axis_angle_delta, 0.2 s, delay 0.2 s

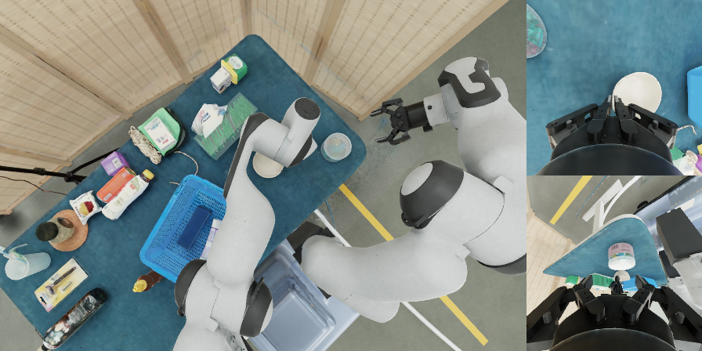R 249 -661 149, 37 67 -64, -86 51 4, 85. L 396 -367 66, -2 21 -98, -9 97 21, 5. Camera 288 -201 1016, 8 -6 -99, -62 -79 0

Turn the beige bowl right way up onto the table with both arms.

right position: -1.7 3.5 -8.0; rotation: -0.46 -0.81 0.36 2.4; gripper: 8.5
left position: 0.0 0.0 -1.0; rotation: -0.99 -0.10 -0.03 0.6; gripper: 4.0
